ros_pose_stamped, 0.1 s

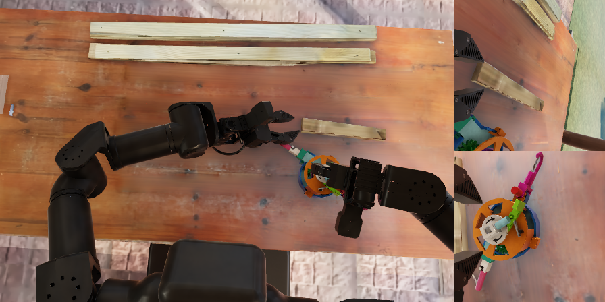R 334 -291 134, 28 -3 -96, 11 99 1, 66. L 469 -188 78, 31 -76 -58, -92 -38 0, 38. Camera 141 -22 1122, 22 2 -97, 7 -100 0
right_pose: {position: {x: 0.3342, y: -0.2909, z: 0.1344}, orientation: {x: 0.057, y: 0.988, z: -0.005, w: 0.143}}
right_gripper: {position: 0.0660}
left_pose: {position: {x: 0.4686, y: -0.1879, z: 0.0783}, orientation: {x: 0.738, y: -0.493, z: 0.383, w: 0.257}}
left_gripper: {position: 0.0382}

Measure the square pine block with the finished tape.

right_pose: {position: {x: 0.3641, y: -0.3012, z: 0.1388}, orientation: {x: 0.188, y: 0.978, z: -0.008, w: 0.093}}
right_gripper: {position: 0.0672}
left_pose: {position: {x: 0.4452, y: -0.1347, z: 0.0959}, orientation: {x: 0.737, y: -0.508, z: 0.368, w: 0.251}}
left_gripper: {position: 0.0400}
